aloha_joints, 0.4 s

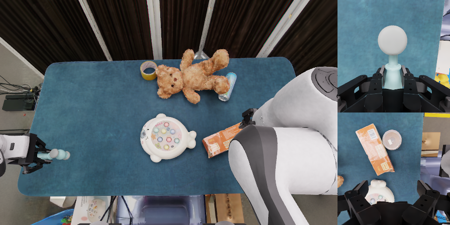R joints -1 -41 0 -153 0 111 44, 326 -257 316, -2 0 -100, -100 0 2, 85. L joints 8 -13 30 -158 -5 141 79, 308 442 141, 3 -19 -98, -99 -11 0, 25. Camera 207 -33 854, 37 1 -93, 0 -100 -1
[0.133, -0.229, 0.525, -2.758, -0.088, 2.459, 1.386, 0.30, -0.017, -0.713, -0.001, -2.677, -0.003, 1.946, 0.768, 1.00]

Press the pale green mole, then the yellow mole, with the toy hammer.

[0.120, -0.022, 0.629, -2.677, -0.299, 2.497, 1.680, 0.00, -0.017, -0.713, -0.001, -2.677, -0.003, 1.946, 0.768, 1.00]
